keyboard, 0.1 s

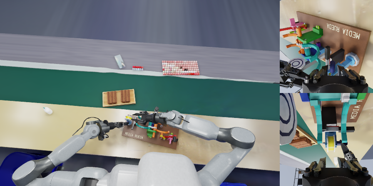R -38 1072 341, -83 51 21, -25 -1 -97, 34. L -83 1131 313, 72 62 31, -68 71 17, 27. Camera 1256, 1 90 45, 100 -1 0

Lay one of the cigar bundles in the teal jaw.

R> d1 r3 w1 L> z2
